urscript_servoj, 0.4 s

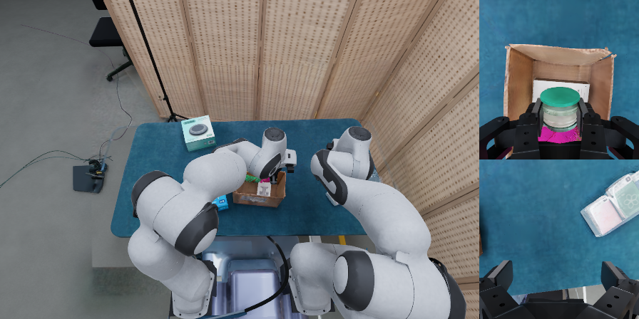R joints -7 -30 -9 -158 -6 128 -46, 341 -347 242, 0 0 -100, -17 -99 0, 85. L joints -35 4 -8 -132 -6 139 11, 381 -117 194, -1 -8 -100, -100 8 0, 30. Camera -107 31 1190, 51 0 -86, -3 -100 -2
servoj([-0.1171, -0.5283, -0.1601, -2.7535, -0.1029, 2.2253, -0.8084]) # right
rq_move(0) # right
servoj([-0.6095, 0.0634, -0.1314, -2.3112, -0.0969, 2.4203, 0.1942]) # left
rq_move(165) # left

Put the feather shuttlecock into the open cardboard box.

servoj([-0.6106, 0.1720, -0.1313, -2.3340, -0.0974, 2.5540, 0.1881]) # left
rq_move(255) # left
